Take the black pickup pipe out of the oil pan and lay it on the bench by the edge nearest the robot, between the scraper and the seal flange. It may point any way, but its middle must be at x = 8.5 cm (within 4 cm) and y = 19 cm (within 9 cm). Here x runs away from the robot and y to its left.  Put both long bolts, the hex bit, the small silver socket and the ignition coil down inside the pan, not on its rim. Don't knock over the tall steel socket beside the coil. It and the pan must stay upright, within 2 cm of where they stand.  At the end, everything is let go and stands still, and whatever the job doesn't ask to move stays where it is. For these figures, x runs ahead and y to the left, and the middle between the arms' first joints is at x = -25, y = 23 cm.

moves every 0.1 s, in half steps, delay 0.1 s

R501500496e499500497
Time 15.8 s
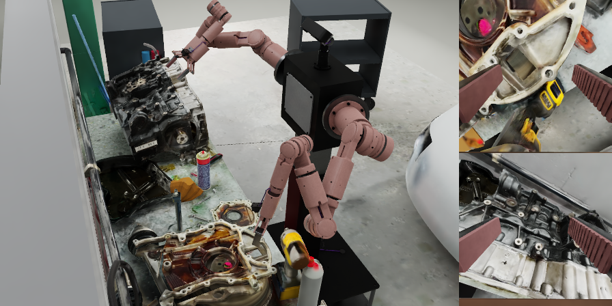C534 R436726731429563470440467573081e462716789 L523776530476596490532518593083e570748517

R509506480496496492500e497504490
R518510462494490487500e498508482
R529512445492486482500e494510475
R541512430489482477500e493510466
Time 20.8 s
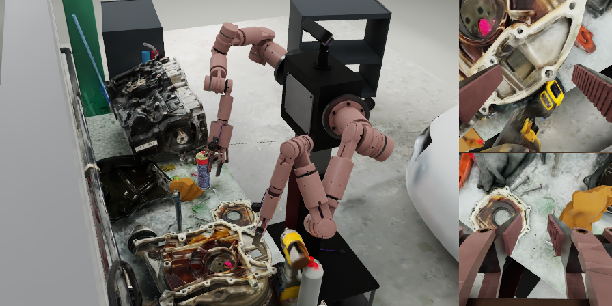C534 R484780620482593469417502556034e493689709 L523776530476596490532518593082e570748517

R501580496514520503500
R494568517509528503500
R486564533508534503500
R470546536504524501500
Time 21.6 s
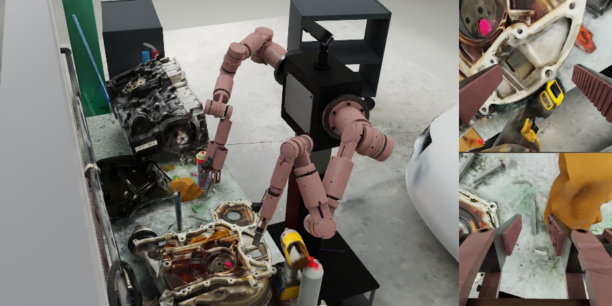C534 R476801626472595484435494576034e500704702 L523776530476596490532518593082e570748517

hold
hold
hold
R506500502499500502486
R509500505499502504486
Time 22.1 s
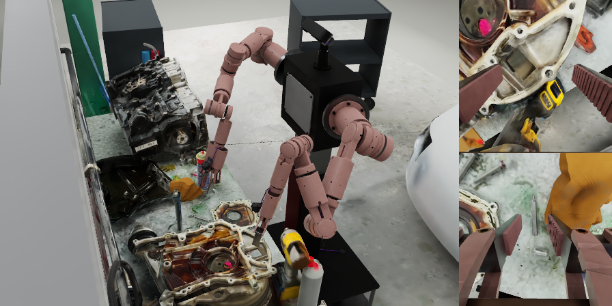C534 R476802626472595484435494576032e500704701 L523776530476596490532518593082e570748517

R514506509499502508491
R519512511498502512500
R512524509498500512500
R504534506499500508500
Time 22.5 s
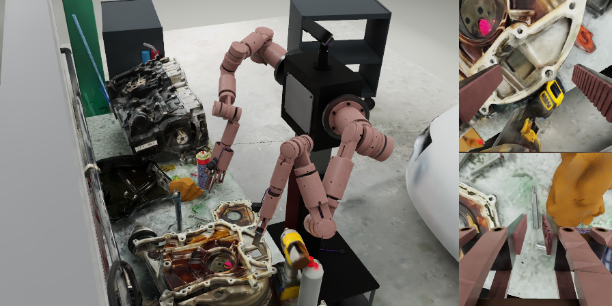C534 R479803628467593483437491577021e500702702 L523776530476596490532518593082e570748517

R499536504
R494534500
R494526498
R496520499
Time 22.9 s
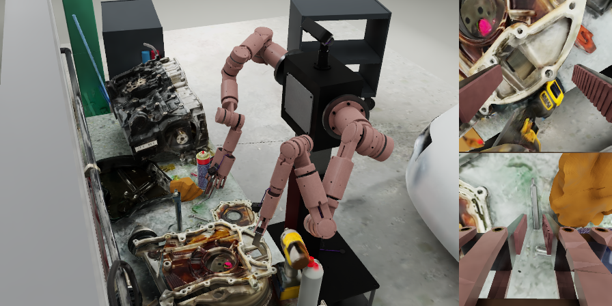C534 R479810628464592483437490577021e501707701 L523776530476596490532518593082e570748517

R496510499500500500480e495516502
R500504500500500500480e494510504
R505502498498500499491
R500500500500500500492
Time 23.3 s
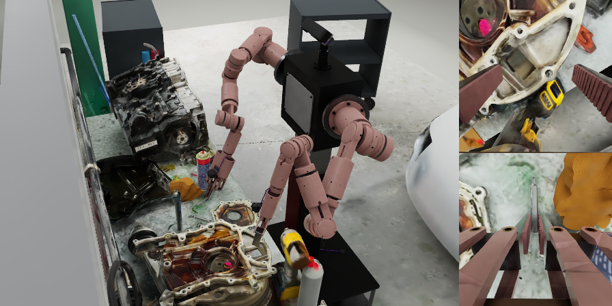C534 R479812627463591482437490577009e501709701 L523776530476596490532518593082e570748517

R499500502500500500492
R500500500500500500492
hold
hold
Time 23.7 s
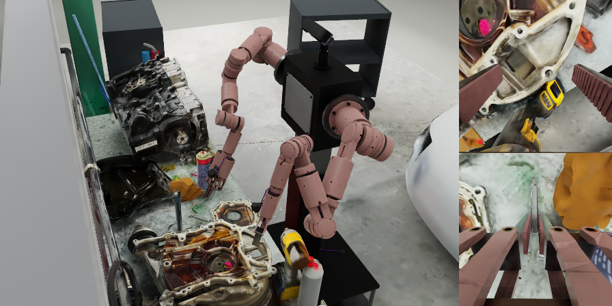C534 R478812627463591482437490577009e501709701 L523776530476596490532518593082e570748517

hold
hold
R510478491497500501492
R520458480
R527440461492506504492
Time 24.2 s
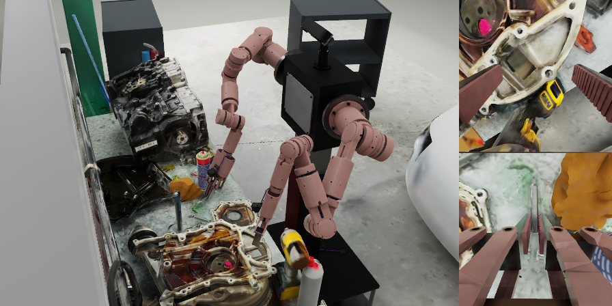C534 R479810626462591482437490577009e502708700 L523776530476596490532518593082e570748517

R534432447487510506492
R507430458485510505492
R475430474483512505492
R431424492480520503492
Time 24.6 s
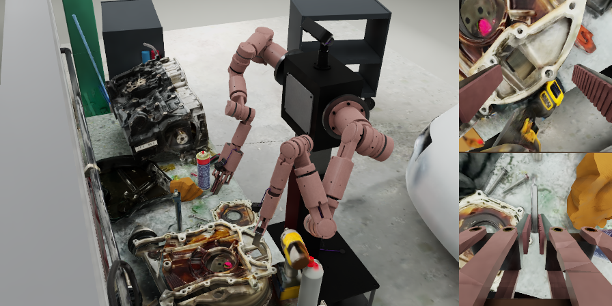C534 R484796618459588476443496582009e507701698 L523776530476596490532518593082e570748517

R403420503478524503492
R382436519481528506492
R378456530485530505492e450488533
R376482542486532503492e447504534
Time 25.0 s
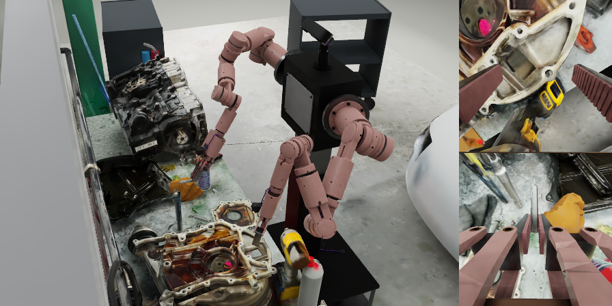C534 R462781619451583472459507591009e497693704 L523776530476596490532518593082e570748517

R380502550487532502492
R376516555489532502492
R378524555486532503492
R381532557486532503492
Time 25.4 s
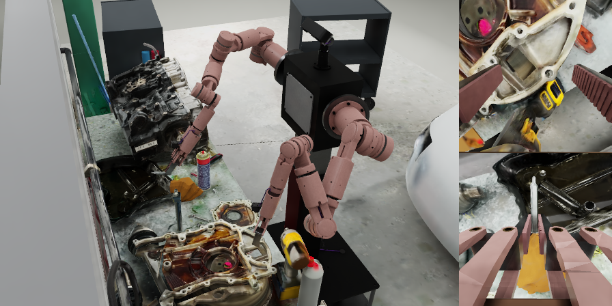C534 R436782630443579477482516597009e488696711 L523776530476596490532518593082e570748517

R381536557486532503492
R386546556483532505492
R390550556483530505492
R418558549482526504492
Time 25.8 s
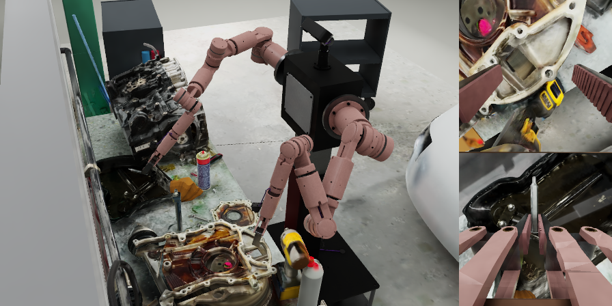C534 R411790641436575481505528596009e483704715 L523776530476596490532518593082e570748517

R444566541482524504492
R468558529489516502492
R483548517492510499492
R492538510496504501492
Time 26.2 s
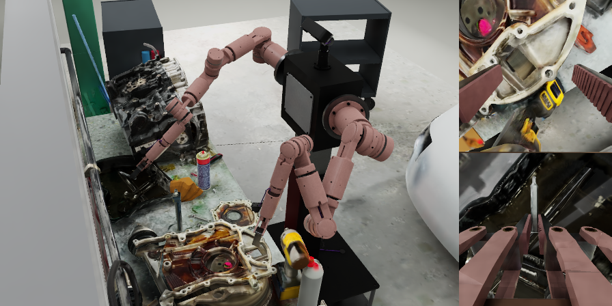C534 R400802649432571483518539590009e482714716 L523776530476596490532518593082e570748517

R498530506
R500516500500500500514
R499504502498502499514
R499500502500500500512
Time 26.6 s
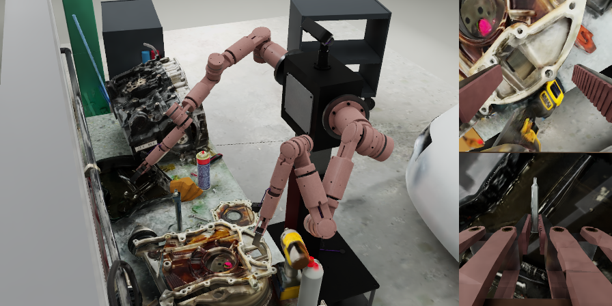C534 R399808650431571483520540589015e483718716 L523776530476596490532518593082e570748517

hold
hold
hold
hold
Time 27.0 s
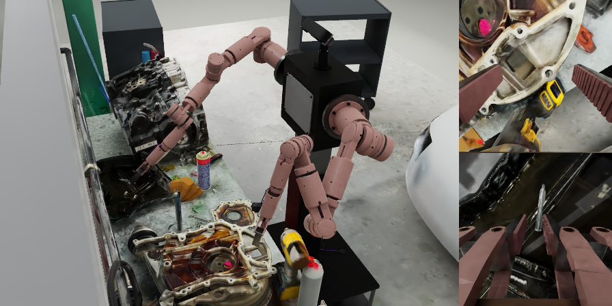C534 R399808650432571483520540589022e483718716 L523776530476596490532518593082e570748517

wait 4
R506476496503498499500
R509452493507494498500
R527434478522478497500
R547430466538466495500
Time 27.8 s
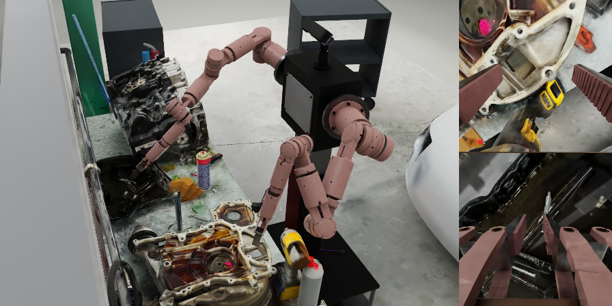C534 R401800649433572484515535593022e482713716 L523776530476596490532518593082e570748517

R574432461543452492500
R600438460547440487500
R610444466549432488500
R620452463545428487500
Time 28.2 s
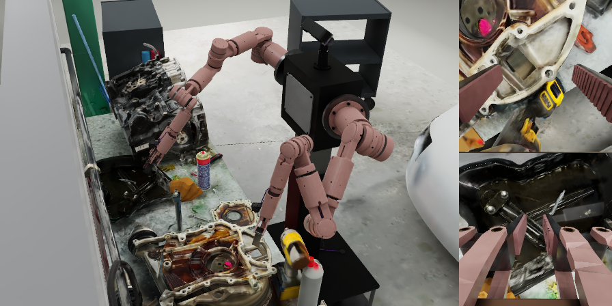C534 R418787642444582487476500597022e486702712 L523776530476596490532518593082e570748517

R624464464542426485500
R626472465539426487500
R622484468535422487500
R626494469533420486500
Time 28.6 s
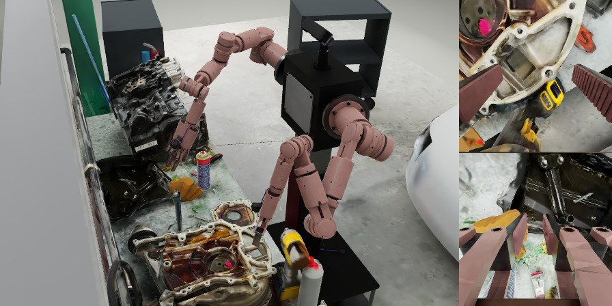C534 R445781634461591487426477563022e492696707 L523776530476596490532518593082e570748517

R616502479528420487507
R619510482526418486507
R606528496525420490511
R599546502522420491507
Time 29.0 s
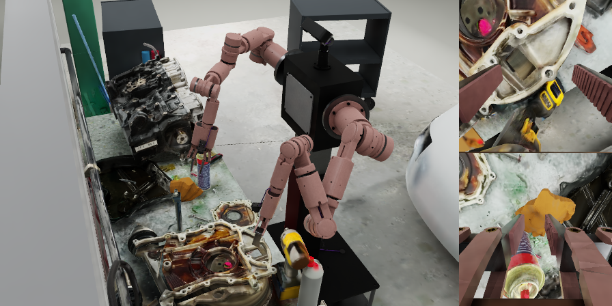C534 R470782631477597490403477502029e499697702 L523776530476596490532518593082e570748517

R574568519524432494511
R555584531523446496507
R529572536516466497505
R510552538511482500500
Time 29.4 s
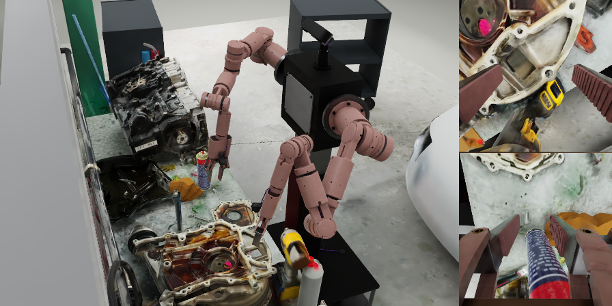C534 R486797635486599497413486453040e502703700 L523776530476596490532518593082e570748517

R500526523504492499500
R500508506
hold
hold
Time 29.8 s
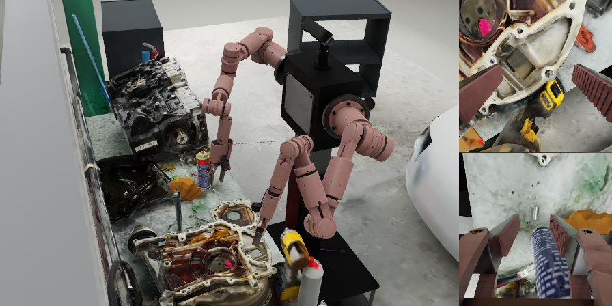C534 R487802639486599500416488448040e499706702 L523776530476596490532518593082e570748517

hold
R498518499500498500493
R494536498500496500493
R496542499500498500495
R498542499
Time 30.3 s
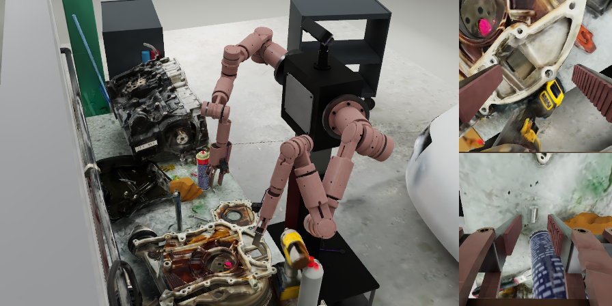C534 R486806638486599499416488447034e500708701 L523776530476596490532518593082e570748517

R499534502
R499526502
R500514500500500500467
R502504501500500500467
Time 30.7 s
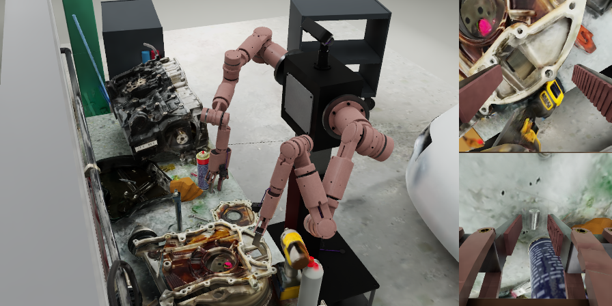C534 R485812638486599499416488447034e502712701 L523776530476596490532518593082e570748517

R500500500500500500479
R498500499500500500489
R500500500500500500489
R500500500500500500489
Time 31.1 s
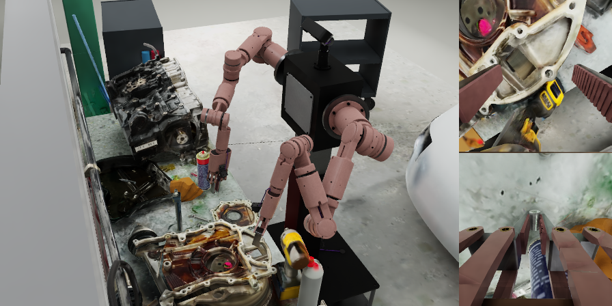C534 R485813638486599499416488447012e502712701 L523776530476596490532518593082e570748517

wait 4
R505480491
R511458483499502502490
R515440465492510504490
R515430454487518506490
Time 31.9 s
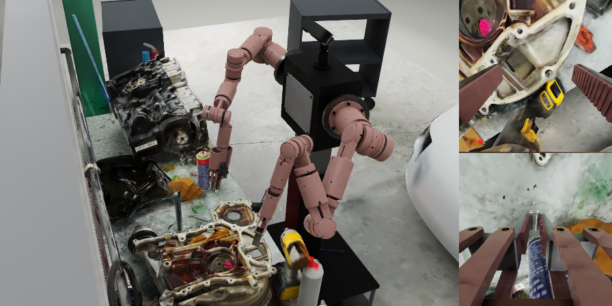C534 R486807636484599498416485448012e503709700 L523776530476596490532518593082e570748517

R491424467482528502490
R469422480479534499490
R435420487475546497490
R416420486470556493490
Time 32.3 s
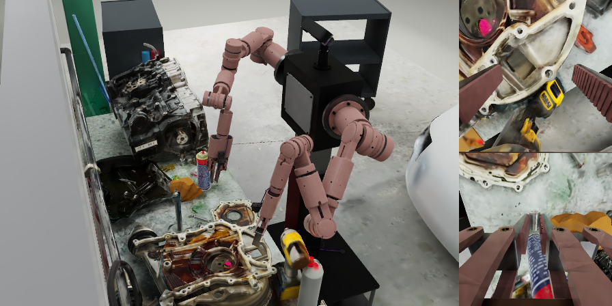C534 R483791630482598489406480472012e499700703 L523776530476596490532518593082e570748517

R397442490467558490490
R388468493467558490490
R379486500469560486490
R373496503466560483490
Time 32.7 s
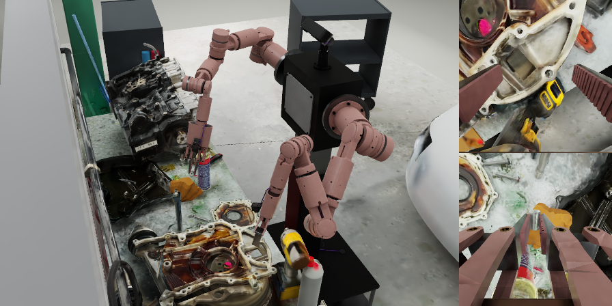C534 R461780627481594473403486520012e486696713 L523776530476596490532518593082e570748517

R379514505466558481490
R389530506468554478490
R414558509471548479490
R429578514473542480490
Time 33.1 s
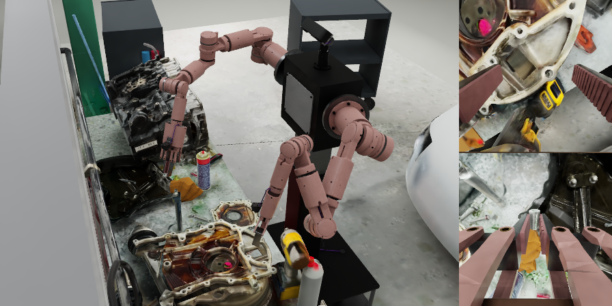C534 R436785627480588458420509559012e477703722 L523776530476596490532518593082e570748517

R458582504480530484490
R476578496485524488490
R493562491490514492490
R498550495493508495490
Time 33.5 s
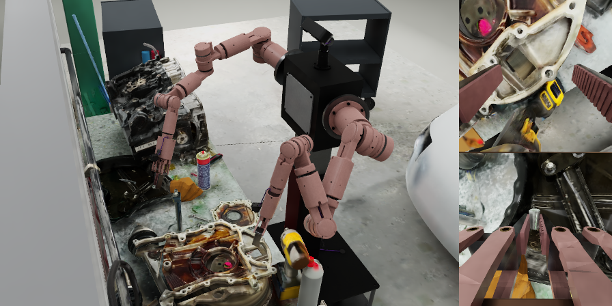C534 R428799627478584450435525571012e474714725 L523776530476596490532518593082e570748517

R499536496
R501528498
R501514498501502498516
R503504499501502498516
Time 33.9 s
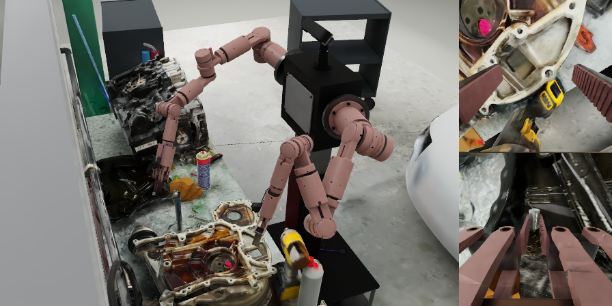C534 R427807626478583449438529573013e477720723 L523776530476596490532518593082e570748517

R503500499500500500513
hold
hold
hold
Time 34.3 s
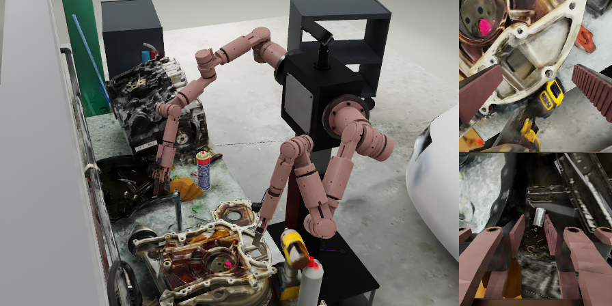C534 R428807626478583449439530573026e477720723 L523776530476596490532518593082e570748517

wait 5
R499478502
R501454504
R498432516501498503500
R499422525502496505500
